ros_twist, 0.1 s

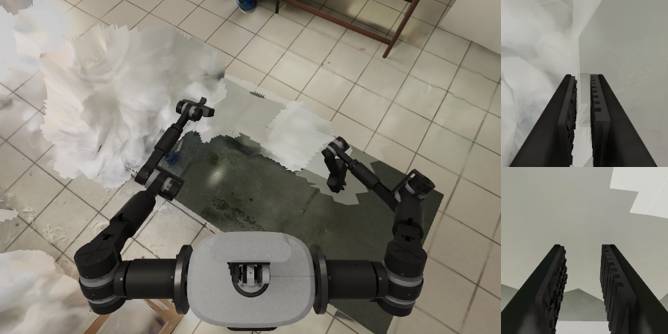R 454 -454 20, -20 -45 -87, 91 -40 1, 21. L 842 237 120, 53 -23 -82, -39 -92 1, 8. Camera -30 -4 1414, 39 1 -92, 0 -100 -1

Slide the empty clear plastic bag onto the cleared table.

right_twist: {linear: {x: -0.054, y: 0.041, z: 0.000}, angular: {x: 0.02, y: 0.02, z: 0.00}}
right_gripper: {position: 0.021}
left_twist: {linear: {x: 0.000, y: 0.000, z: 0.000}, angular: {x: 0.00, y: 0.00, z: 0.00}}
left_gripper: {position: 0.000}
